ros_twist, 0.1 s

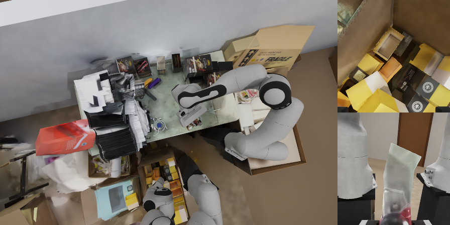R 314 -110 158, -93 19 -33, 18 98 7, 27. L 213 450 -22, -1 0 -100, 5 -100 0, 74. Camera 448 41 1137, 6 -7 -100, -74 -68 1

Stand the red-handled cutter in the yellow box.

right_twist: {linear: {x: 0.004, y: 0.002, z: -0.026}, angular: {x: 0.00, y: 0.00, z: 0.00}}
right_gripper: {position: 0.022}
left_twist: {linear: {x: 0.000, y: 0.000, z: 0.000}, angular: {x: 0.00, y: 0.00, z: 0.00}}
left_gripper: {position: 0.074}
